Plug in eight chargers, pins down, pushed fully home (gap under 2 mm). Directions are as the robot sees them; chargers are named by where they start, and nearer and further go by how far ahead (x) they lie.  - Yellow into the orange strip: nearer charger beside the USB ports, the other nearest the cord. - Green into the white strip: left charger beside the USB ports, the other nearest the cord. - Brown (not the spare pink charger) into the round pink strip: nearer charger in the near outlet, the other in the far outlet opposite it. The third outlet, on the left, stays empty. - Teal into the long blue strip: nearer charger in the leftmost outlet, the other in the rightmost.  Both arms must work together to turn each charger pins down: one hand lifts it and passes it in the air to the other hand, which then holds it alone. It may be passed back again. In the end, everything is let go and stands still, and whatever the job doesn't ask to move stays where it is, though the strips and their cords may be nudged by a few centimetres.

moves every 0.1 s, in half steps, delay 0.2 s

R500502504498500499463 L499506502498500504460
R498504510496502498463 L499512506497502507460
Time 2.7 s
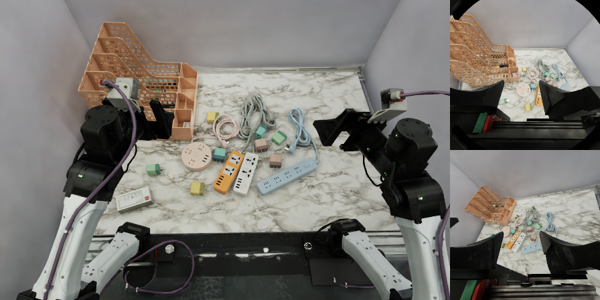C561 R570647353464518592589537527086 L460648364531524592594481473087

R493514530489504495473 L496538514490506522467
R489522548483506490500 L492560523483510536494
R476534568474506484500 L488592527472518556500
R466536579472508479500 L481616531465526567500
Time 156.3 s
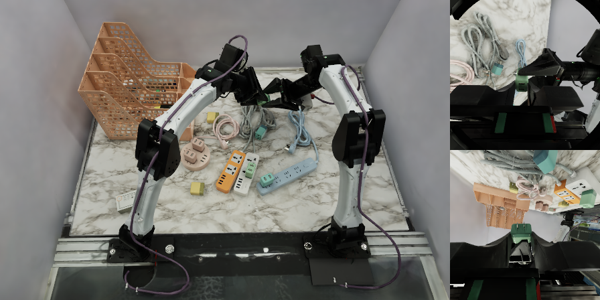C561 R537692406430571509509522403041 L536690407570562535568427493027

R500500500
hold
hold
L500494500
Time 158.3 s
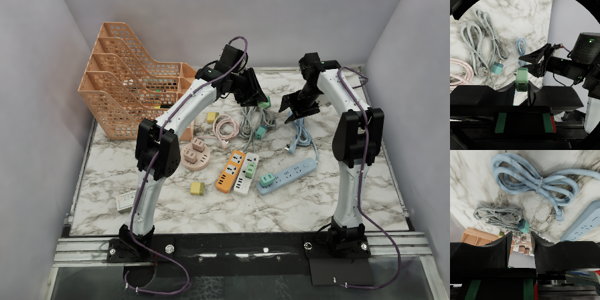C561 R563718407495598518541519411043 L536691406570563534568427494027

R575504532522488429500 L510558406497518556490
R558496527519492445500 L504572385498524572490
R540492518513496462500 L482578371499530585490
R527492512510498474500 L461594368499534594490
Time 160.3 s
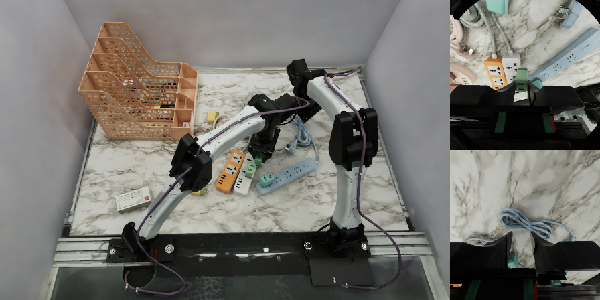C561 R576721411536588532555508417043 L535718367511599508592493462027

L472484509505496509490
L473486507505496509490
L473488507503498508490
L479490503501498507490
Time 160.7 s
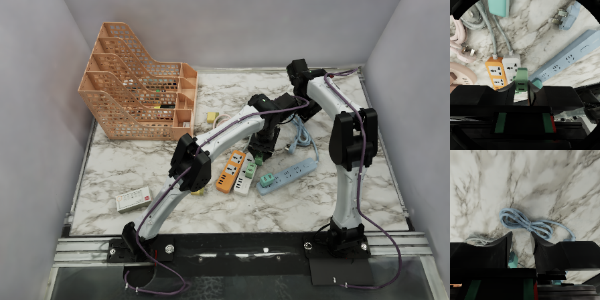C561 R576721411536588532555508417043 L535718368511599510592493462027

L484494497499500506490
L491498496
L498502495
L503500497
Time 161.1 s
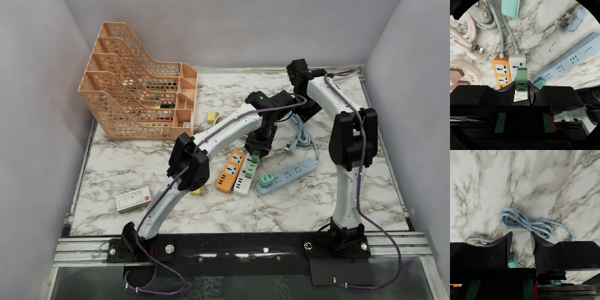C561 R576721411536588532555508417043 L531716369508599511593497463027

L506502501
L508502501
L507504499
L507506499
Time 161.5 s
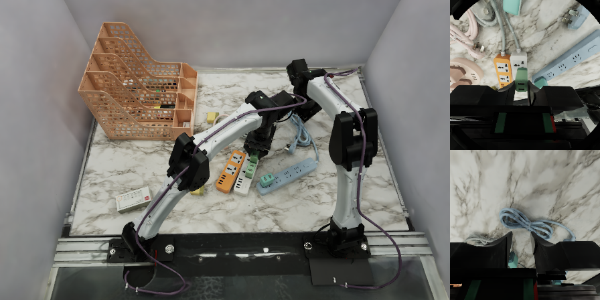C561 R576721411536588532555508417043 L531716368507599511593497463027

L505508498
L504508500
L504508500
L503506499
L503506499
L502508501
L502508501
L502506501
L503506499
L501510503500498500490
L500512504
L499518506499496502490
L497524503497494503490
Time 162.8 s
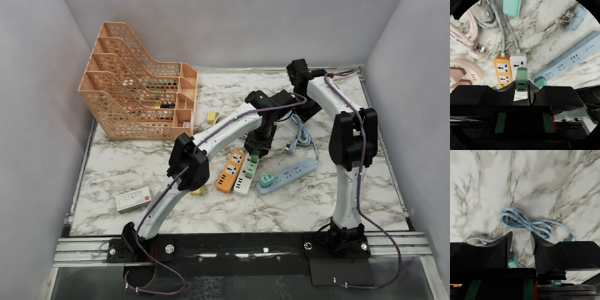C561 R576721411535588532555508417043 L532715369509599512593496463027

L496526500497496503490
L496526500497496503490
L494524499497496503490
L494516499
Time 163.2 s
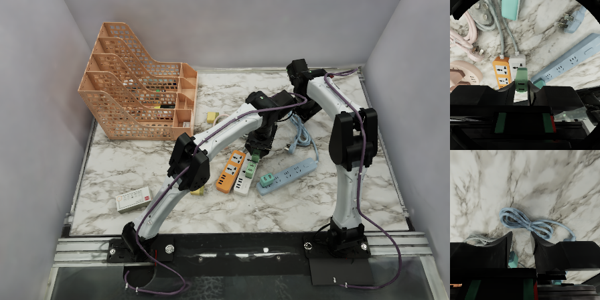C561 R576721411535588532555508417043 L532717370509599512593496463027

L494514499
L492510499
L493510497
L493510497
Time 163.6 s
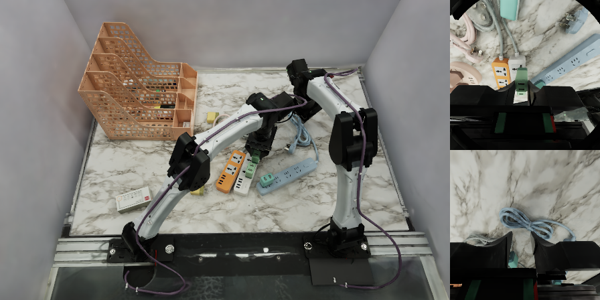C561 R576721411535588532555508417043 L532718370509599512593496463027

L492508499
L496500500
hold
hold
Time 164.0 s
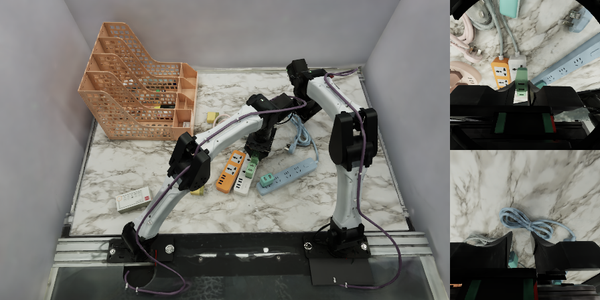C561 R576721411535588532555508417043 L532719369508599511593497463027

hold
hold
hold
hold
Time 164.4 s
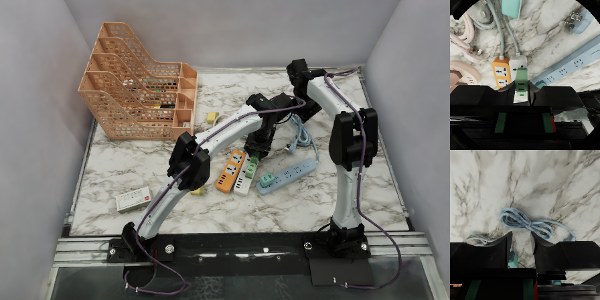C561 R576721411535588532555508417043 L531719370507599511593497465027

hold
L497496501
L497496501
L497496501
L497496501
L497496501
L497496501
L498496499
L498498499
L498500499
L500502500
L500504500
L501506498
L501508498
L500510500
L502510501
L502512501
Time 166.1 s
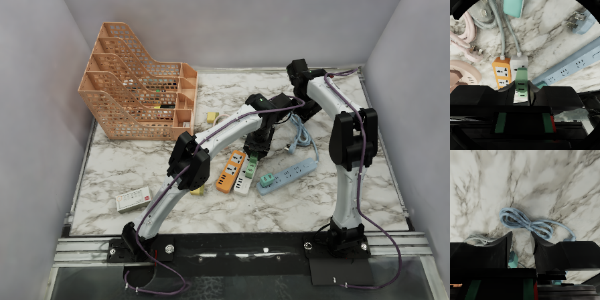C561 R576721411535588532555508417043 L531720370507599510594497465027

L502514501
L502514501
L502522501
L502522501
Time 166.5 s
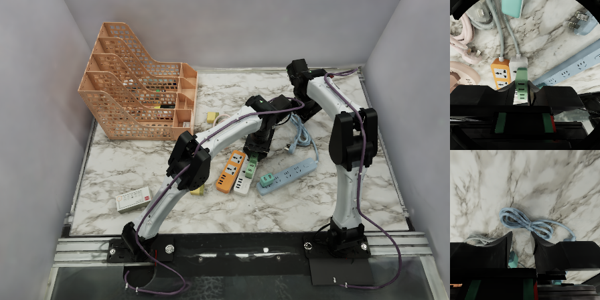C561 R576721411535588532555508417043 L531722370507599511594497465027

L502530501
L502538501
L502536501
L502544501
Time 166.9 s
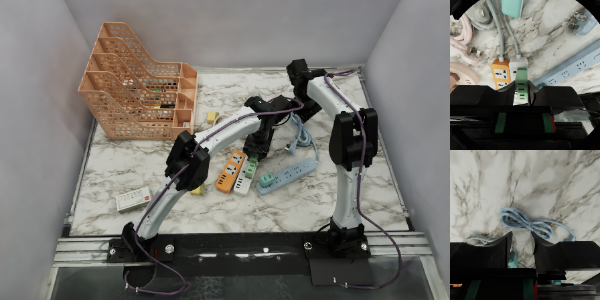C561 R576721411535588532555508417043 L531722370509599512594496465027

L502552501
L502552501
L502558501
L502566501
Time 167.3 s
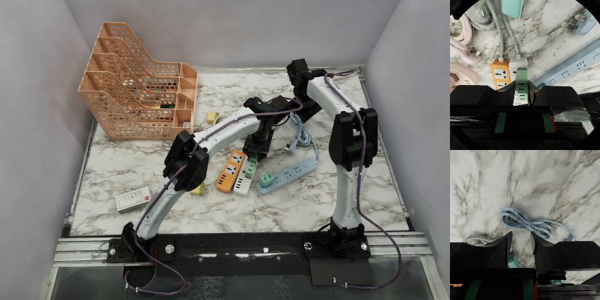C561 R576721411535588532555508417043 L531722370510599512594495465027

L502566501498500505490
L502564501
L502572501498500505490
L502572501498500505490
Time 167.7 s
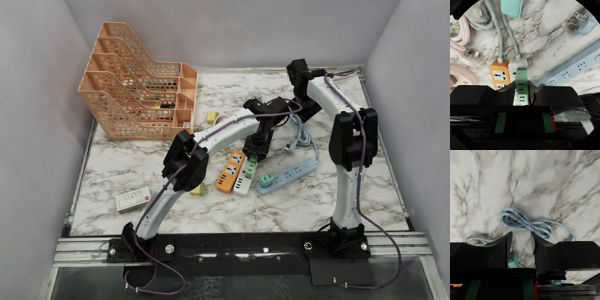C561 R576721411535588532555508417043 L531723370510599512594495465027

L502580501497500507490
L502588501495500506490
L502588501494500508490
L502596501494500508490
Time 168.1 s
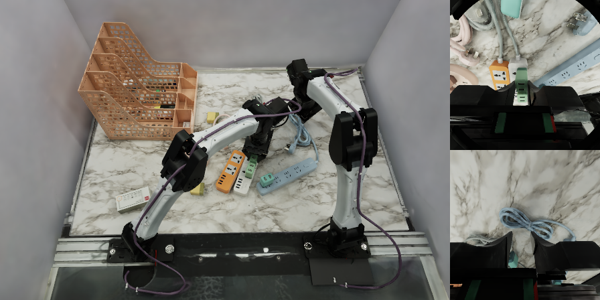C561 R576721411535588532555508417043 L531723370511599513593494465027

L502604501494500508490
L502602501494500508490
L500500500500500500490
hold
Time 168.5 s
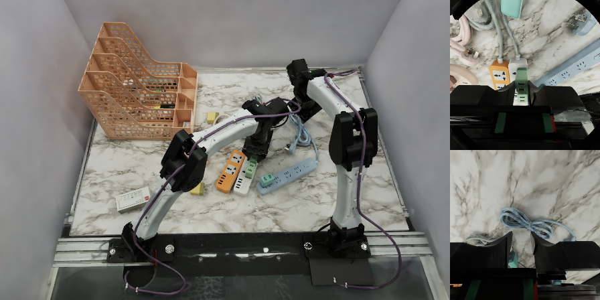C561 R576721411535588532555508417043 L531723369512598514593494465027

hold
L500504500
L500504500500500500515
L500504500500500500515
L500504500500500500514
L500504500
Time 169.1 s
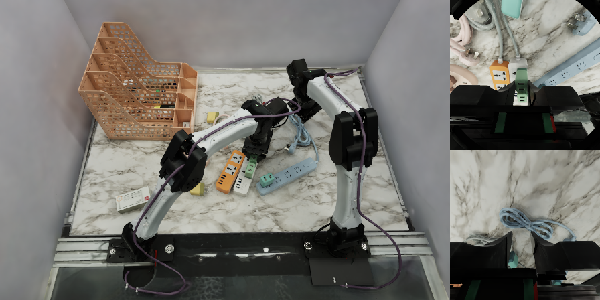C561 R576721411535588532555508417043 L531723369512598514593494465038

L500504500
L500504500
L500504500
L500504500
L500504500
L500498500
L502490501
L505460504501500498500
L506432505504500495500
L510390507507500490500
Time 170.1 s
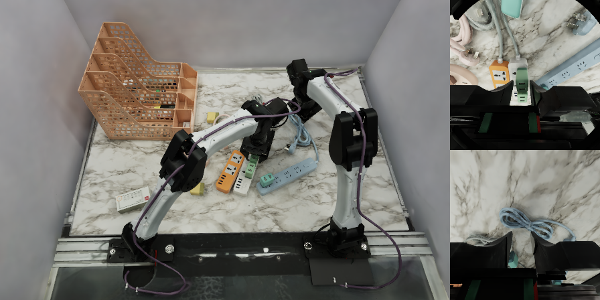C561 R576721411535588532555508417043 L531723369511598513593494465040

L506370501506500487500
L511364490491504467525
L519372482475508449525
L511410490457510434518
